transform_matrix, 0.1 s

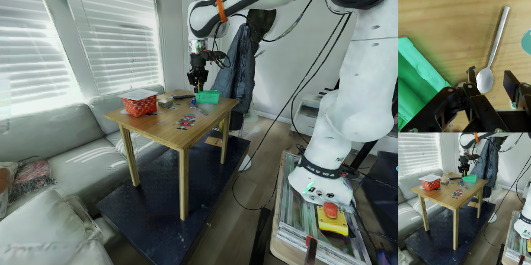R 576 -53 104, -3 2 -100, 16 99 1, 39. Camera 192 601 302, 43 -74 -52, -86 -51 1
matrix: -0.987 0.159 -0.035 0.576 0.159 0.987 0.016 -0.053 0.037 0.010 -0.999 0.104; gripper: 0.039

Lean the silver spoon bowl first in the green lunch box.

matrix: -0.950 0.311 -0.004 0.563 0.311 0.950 0.006 -0.036 0.006 0.004 -1.000 0.086; gripper: 0.040
